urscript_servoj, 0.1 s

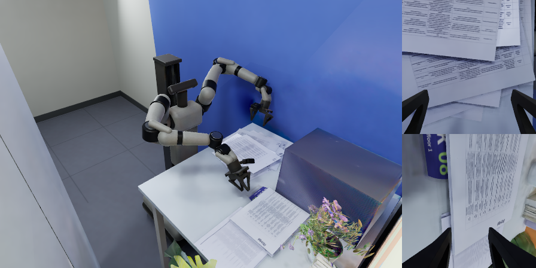R joints -84 41 -71 -106 6 52 -39, 602 -85 94, 63 4 -78, 77 5 63, 38. L joints -64 123 -56 -121 37 -13 -83, 302 354 125, 2 -42 -91, -100 -4 -1, 87. Torso joints 360. Base. Camera 1097 -743 933, -64 53 -56, 64 77 0
servoj([-1.4581, 0.7122, -1.2436, -1.8468, 0.1069, 0.8992, -0.6751]) # right
rq_move(147) # right
servoj([-1.1184, 2.1437, -0.9689, -2.1124, 0.6526, -0.2319, -1.4420]) # left
rq_move(8) # left
set_torso([0.360])
set_base([0.000, 0.000, 0.0000])

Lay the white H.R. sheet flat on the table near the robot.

servoj([-1.5079, 0.7330, -1.2816, -1.8707, 0.0822, 0.7829, -0.7690]) # right
rq_move(145) # right
rq_move(1) # left
set_base([0.000, 0.000, -0.0001])
